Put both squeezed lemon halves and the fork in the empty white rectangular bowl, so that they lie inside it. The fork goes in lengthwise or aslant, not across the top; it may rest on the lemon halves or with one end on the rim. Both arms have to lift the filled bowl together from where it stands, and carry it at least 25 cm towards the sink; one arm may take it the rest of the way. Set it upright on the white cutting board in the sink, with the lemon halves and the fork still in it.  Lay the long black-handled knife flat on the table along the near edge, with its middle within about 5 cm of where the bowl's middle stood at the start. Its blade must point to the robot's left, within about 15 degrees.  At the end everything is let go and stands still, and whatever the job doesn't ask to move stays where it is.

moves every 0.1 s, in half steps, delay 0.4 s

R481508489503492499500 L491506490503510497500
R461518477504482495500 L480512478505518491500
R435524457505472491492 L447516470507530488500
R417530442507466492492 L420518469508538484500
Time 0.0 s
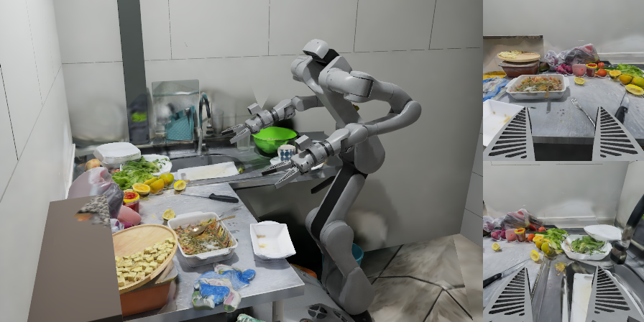C520 R480658761412536468465500594119e637613800 L525664641413538468465498594118e677610693

R405528427509466493477 L387512472504538484500
R402532419510466491481 L366508477499536485500
R403530416512468491470 L360506475495532483491
R406530414512470491478 L360504476495530483491
R413530406512468490477 L360502475495528485493e331466338
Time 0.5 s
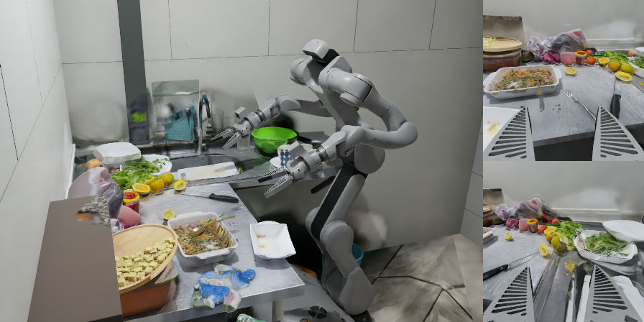C520 R468666751424545452446499584105e614637807 L515671635414550491487495599118e666627672

R414530409512470490488 L362500469492526486500e336438361
R424522421512472491491 L364498463490522488500
R434516431511474493500e356472492 L362490471491518490500
R450508450508482496500 L356482473489514494500
R459498466504488499500 L355478477491512497500
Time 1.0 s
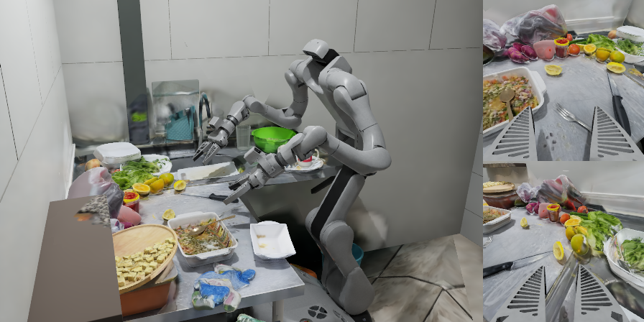C520 R447679725449559437422501563053e562653811 L479679634426566517517494598106e621634628

R480498480502494501500 L366472483492508499500
R487494495 L379472488493506502500
R496498501 L410476497497506501500e414452503
L435480498497504501500e439460503
L463482495
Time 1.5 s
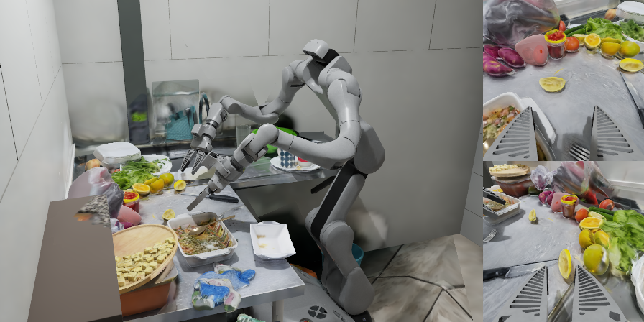C520 R438683713462565434414501550050e538649809 L451684632436574522530497595106e587621614

Re495494509 L484486498
Re495494509 L496496499
hold
hold
hold
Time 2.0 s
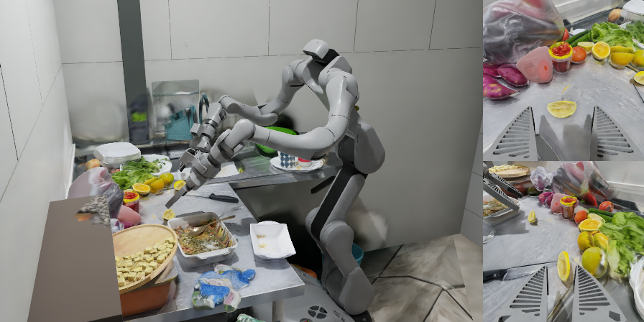C520 R437683713462565434414501550050e536649809 L435681631437575522533500594106e570612615

R495514490499496497500 L490518503500504500500
R490530481499492497500 L483534506
R482542479500492500500 L476542508499504502500
R478548479501492503500 L473550509499504502500
R482542481 L475548510
R483534481 L477540511
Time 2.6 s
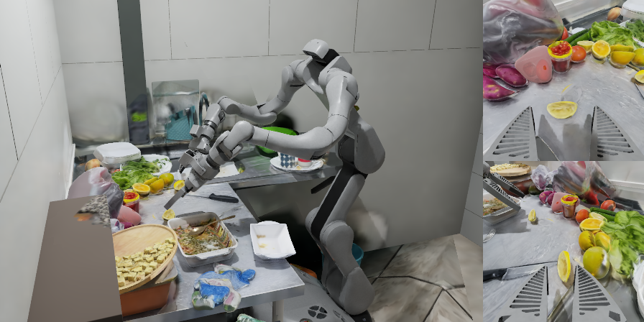C520 R436685711464565433413502548050e535648809 L434684632438575523535500594106e568612615

R488528481 L482532508
R488524485 L485528507
R492512493 L490514503
R494504498 L496502501
R496500501500502500460 L496498499500500500460
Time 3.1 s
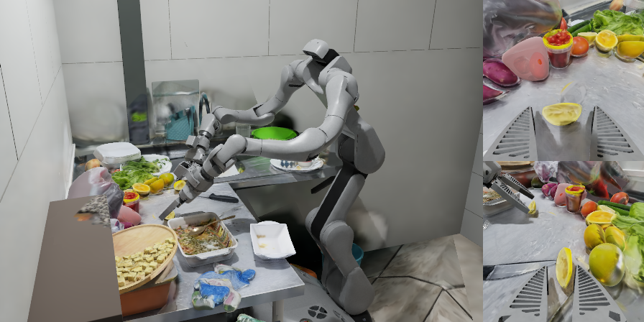C520 R433696706467565431410501544050e533648806 L428696634438575524537500593106e563614619

R497500501500502500460 L498500499500500500460
R499500502500500500472 L500498500500500500460
R499502504500500500482 L500500500500500500460
R499502502500500500482 L501502498500500500460
R500500500500500500482 L501502498500500500460
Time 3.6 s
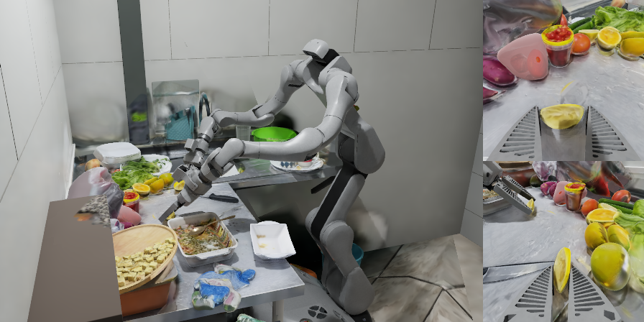C520 R432699704467565431410501545024e532649804 L427698634438574524537500593078e561615621

R504482499 L504480501
R510464497 L508462503
R510448497 L509444503
R511442498 L512436502
R507450498 L508442503
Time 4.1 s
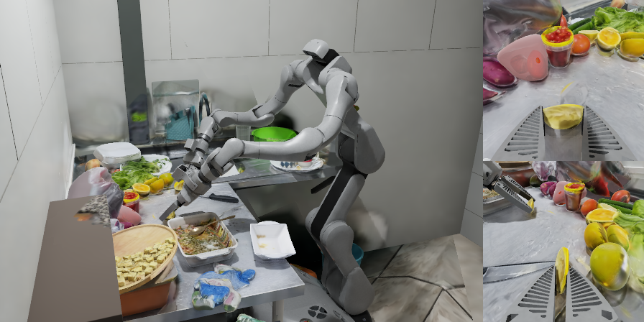C520 R432698704467565431410501544019e532649804 L427697635438574524537501593070e561614621

R504462499 L506456502
R500478500 L504476501
R497490501 L500490500
R497496501 L499496502
R497496501 L499496502
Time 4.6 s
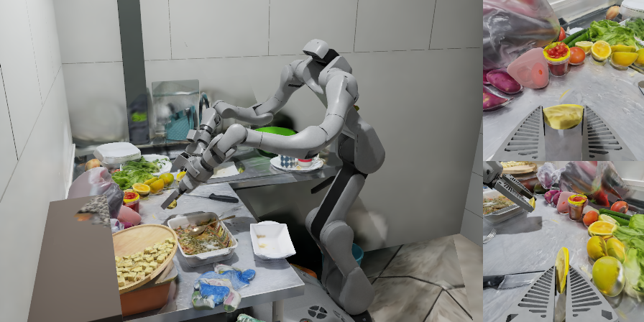C520 R435687703467565431410501544018e531648805 L429685635438574524537501593070e563612618

R497496501
R497496501
R497498501
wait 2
R509492480499498502505 L522492493502500501505
R521486459 L542486483
R536482436499494504500 L574490472497498501500
R541478428498492506500 L595486467497498503500
R543478424500492506500 L616494457
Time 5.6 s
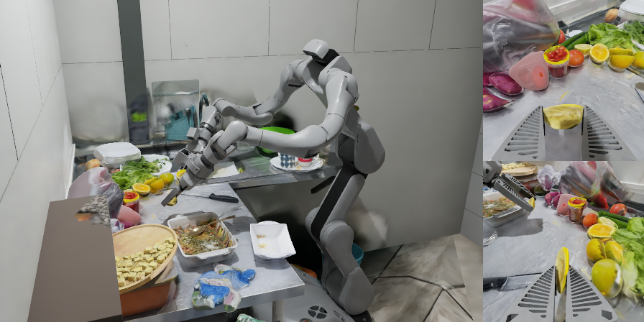C520 R435685703466564431410501545018e530648804 L429682635437574525537500593070e566611616

R543478424501494504500 L626498452497498501500
R543478424499494504500 L627502449
R545480423499492504500 L629518451497500497500
R547486423499492504500 L624520445499498497500
R546486425499492504500 L624528445
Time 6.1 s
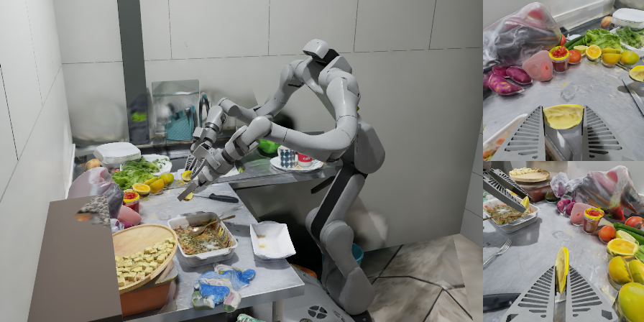C520 R444680687467563429408498540019e530650798 L448673627433571524535502594070e586612610

R550490427499492502500 L625536448499500496500
R548492426499494502500 L625536450501500496500
R550494427499494502500 L627542450501498496500
R552498427500492500500e498498463 L626540446
R551500429500492500500e497496463 L622540446504498495500
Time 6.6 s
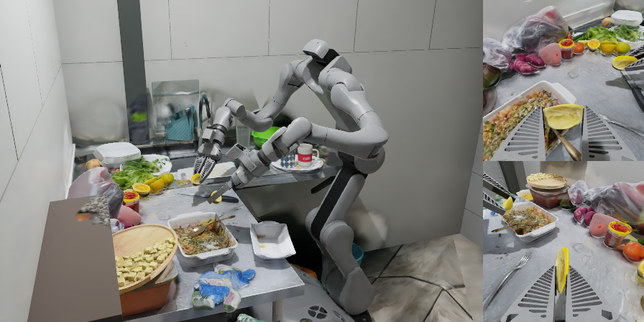C520 R455677669470562427406495534019e531651787 L477668610430569521533504594070e617607609

R549498430500492500500 L616534440
R554498428498492499500 L608540433504498499500
R552498427500492500500 L600546424
R553498426500492500500 L588554421504496499500
R550498427499492502500 L576558421e495482492
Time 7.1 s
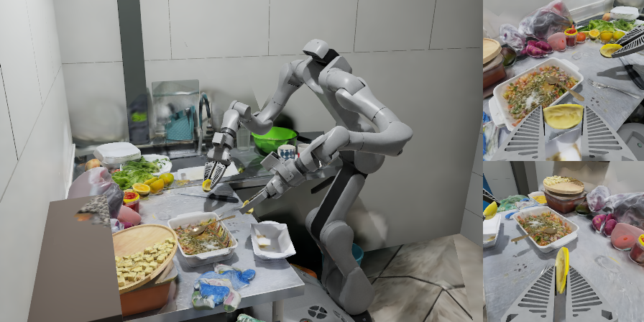C520 R468676651474561425404495529019e531651777 L505671594430568520531504595070e638605616

R552498427499492502500 L545570453e484484486
R553494426498492499500 L521580482
R553494426498492499500 L506564496
R553496426497492501500 L498542495
R555498426497492501500 L497520497499500502517e486494491
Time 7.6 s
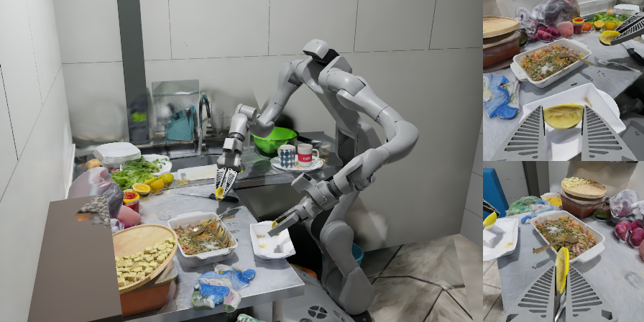C520 R481677634479562424403495522019e533650765 L526683576429567521529501596070e643605618

R556500427497492501500 L499506497499500502517e491484490
R558500428497492501500 L503504497498502499511
R558502429497492501500 L504508501
R560506430497492501500e507480462 L504482501
R559508432497492501500e507480462 L506456500
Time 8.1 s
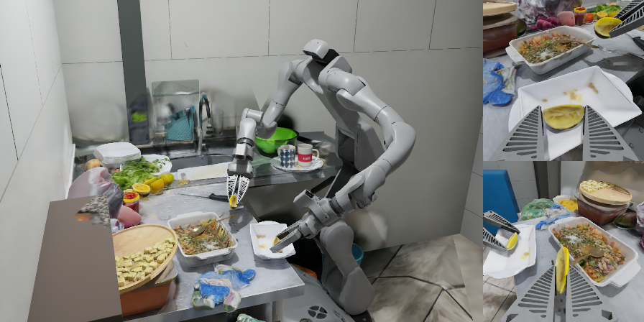C520 R495677616485561422401495516019e537647754 L528695575429567521529500596079e640606617

R556508433497492501500 L515442501495508496500e515450495
R561508433498492499500 L520438503488514491500e510438491
R560514435498492499500 L522470504478526485500
R559518436497492501500 L523510506470534483500
R538544459497494501500 L513510498467538486500
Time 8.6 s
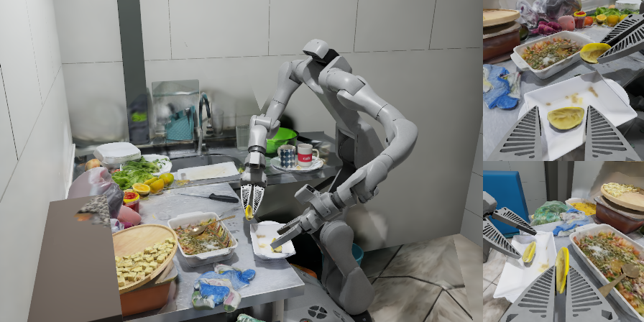C520 R509680600490560421401495509019e540643744 L528688573428567521530502595085e641602616

R518564479 L511506498467538486500
R508564495e499504504 L517508495466538488495
R511550500e494502504 L520508499467540490495
R496524501499500502517 L526510499470542495490e493478495
R498508499499500502517 L529508496471542498490e498482499
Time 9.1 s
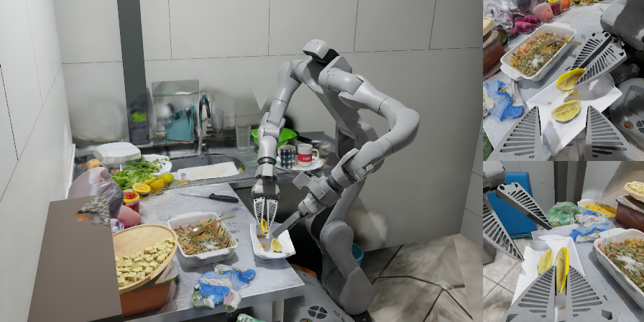C520 R520687587494559420400496504019e545639736 L532682573442579520554519582085e639591614

R503500497499498502510 L539516493468540499490
R505502498 L536514494466538505490
R505500498 L535516498464532510490
R507500498e486498503 L532518501463526514490
R505500498e483498505 L530520507467518514490e570522542
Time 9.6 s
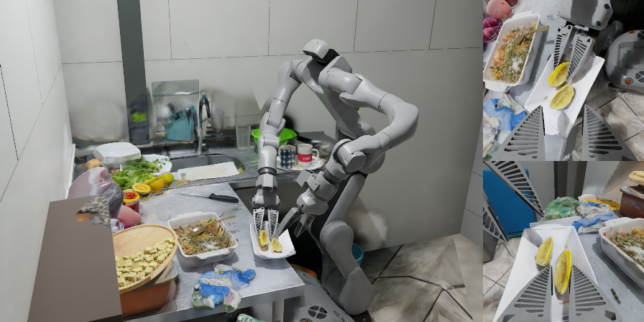C520 R521696587494559420400496504033e545639737 L538683570452587515579535550069e638587613

R491498501 L525518507472512513490e563522544
L521518508479508510490
L514510507486506508490
L507504505494504504490
L504504506499502502491
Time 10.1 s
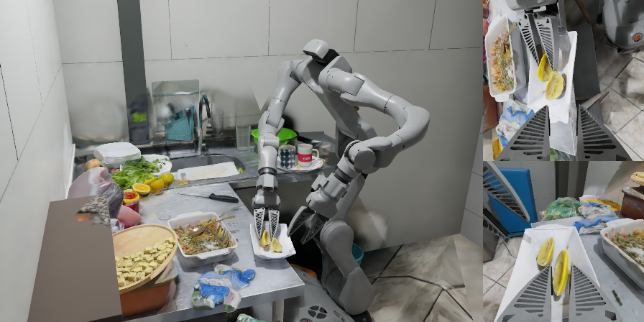C520 R521696586495559419400495503034e543639737 L544686568445583497582555515048e651591620

L503504503
L503504503
L503504503
L503504503
L501504503
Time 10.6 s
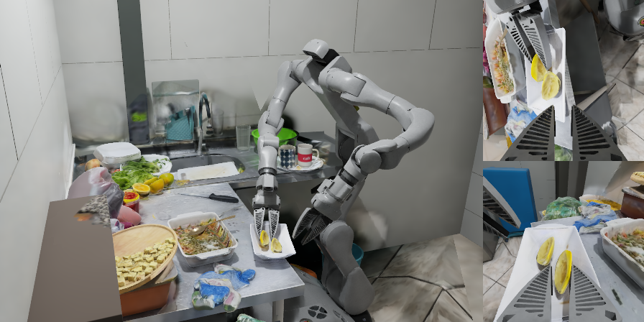C520 R521696587495559420400495503034e543639738 L546687568440580492580560508028e658595625

hold
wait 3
R499478502
R500456506
R489432519501506492500
R479420533499510485500
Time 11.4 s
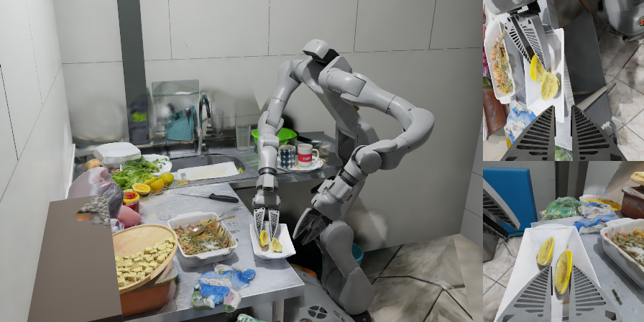C520 R521696587495559420400495503034e542639738 L546688569441580492580560507028e658595625

R466438558496518475500
R453462581498524465500
R454490602500530472500e526546556
R459502613499532485500
R461514620501532492500
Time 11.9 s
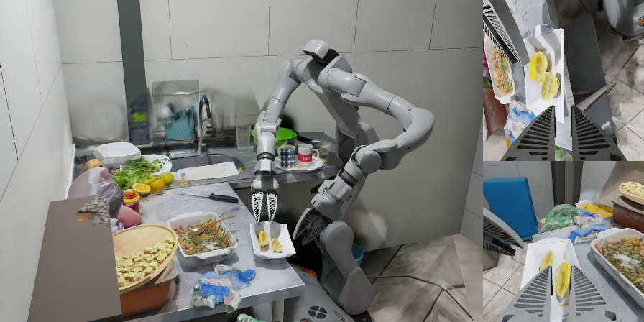C520 R519680591495558419400503508034e541640741 L546688569441580492580560507028e658595625

R464518621502532494500
R471520621503532497500
R471524621504530501500
R471532621508530507500e564526570
R470538623511530510500
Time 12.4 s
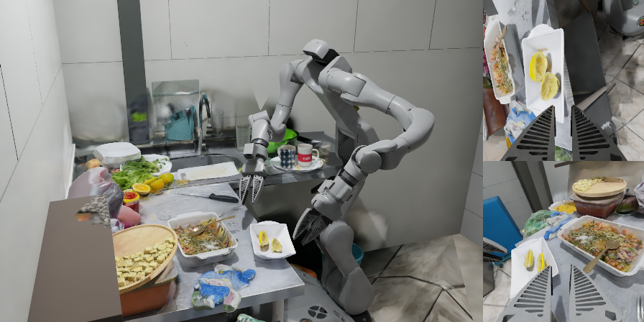C520 R505674616481557420408519535034e550651754 L546688569441580492580560507028e658595625

R481534604510524512500
R487536589512520513500
R491528565509514510500
R494522547508510507500
R496512524505506504500
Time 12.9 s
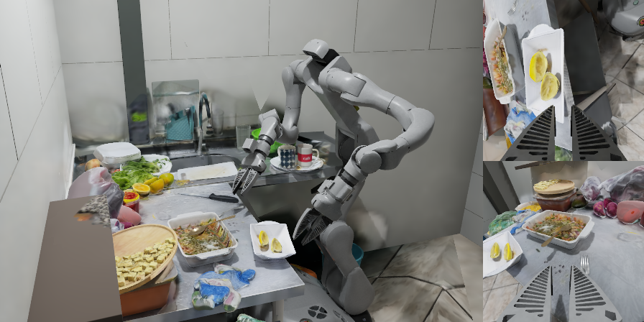C520 R496679646457558431420511559034e566658770 L546688569441580492580560507028e658595625

R499506508
hold
hold
R490518492
R481536482
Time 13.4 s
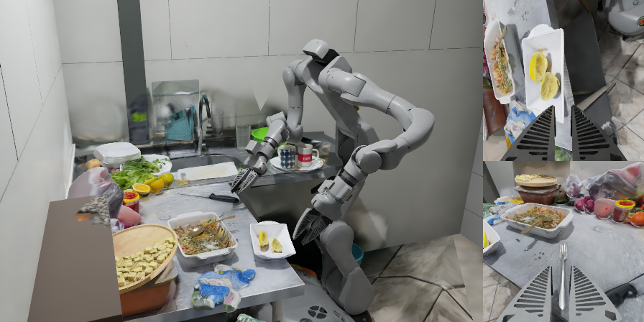C520 R494684658447559440426501567034e572659778 L546688569441580492580560507028e658595625

R475552474
R468556471
R472546477
R478534484
R491524490
R495516496
